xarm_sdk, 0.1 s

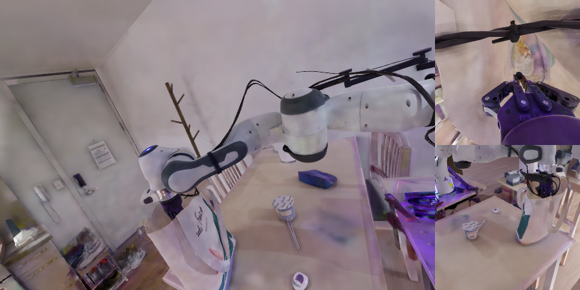R 808 170 217, 17 -6 -98, -98 13 -18, 16. Camera 258 523 617, 56 -80 -23, -81 -46 -37
arm.set_servo_cartesian([808.3, 169.7, 217.1, -169.7, -2.3, -98.0])
arm.set_gripper_position(151)

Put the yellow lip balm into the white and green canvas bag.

arm.set_servo_cartesian([814.4, 171.3, 207.6, -168.6, -1.7, -98.4])
arm.set_gripper_position(0)
